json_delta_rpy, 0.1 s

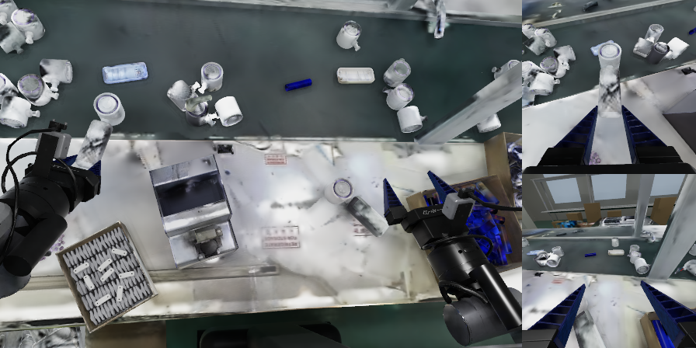R 337 -214 142, 95 15 -29, 16 -99 -1, 103. L 398 441 80, 71 -18 -68, -25 -97 -1, 45. Camera 144 212 824, 28 -16 -95, -5 -99 15

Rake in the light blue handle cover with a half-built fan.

{"left": {"position": {"x": 4.6, "y": -2.9, "z": -0.7}, "rotation": {"roll": -0.3, "pitch": 0.4, "yaw": 0.9}, "grip": 0.00}}
